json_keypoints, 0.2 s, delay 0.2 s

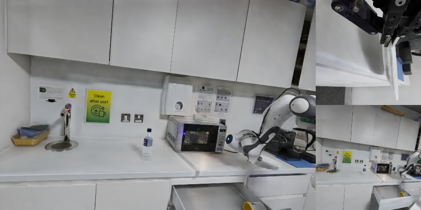R 437 -293 63, -24 -86 -44, -14 -42 90, 6. Camera -115 962 509, 86 -50 -11, -49 -87 11
{"arm": {"points": [466.2, -189.7, 115.9, 439.0, -288.1, 51.4, 435.4, -298.9, 74.8]}}

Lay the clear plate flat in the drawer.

{"arm": {"points": [458.5, -186.6, 126.1, 429.2, -286.0, 64.9, 426.8, -294.4, 82.9]}}
